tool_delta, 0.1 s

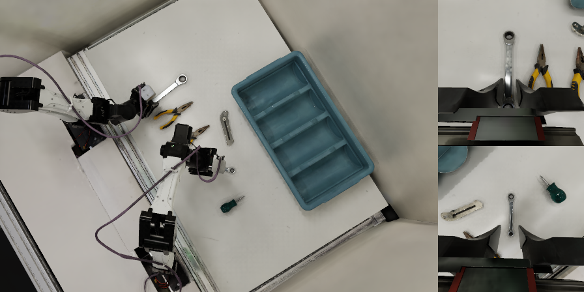R -32 1268 88, 70 71 -14, -17 -2 -98, 44. L -246 1311 336, 67 49 55, 64 -1 -77, 34. Camera 1340, 0 99 12, 100 0 0

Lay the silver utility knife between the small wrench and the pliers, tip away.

R499499501500500500499 L501498495500497502501
